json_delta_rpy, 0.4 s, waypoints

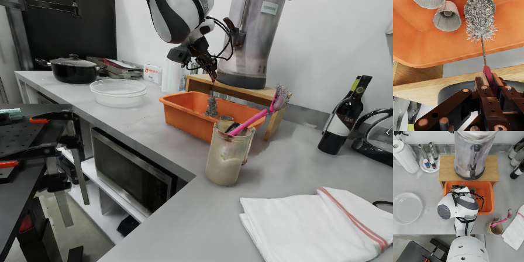R 699 116 212, 69 7 -72, -9 100 0, 9. Camera 318 -512 299, 43 80 -42, 90 -41 14

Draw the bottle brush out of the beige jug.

{"arm": {"position": {"x": 4.2, "y": 1.5, "z": -12.1}, "rotation": {"roll": 0.5, "pitch": 0.0, "yaw": -0.1}, "grip": 0.00}}
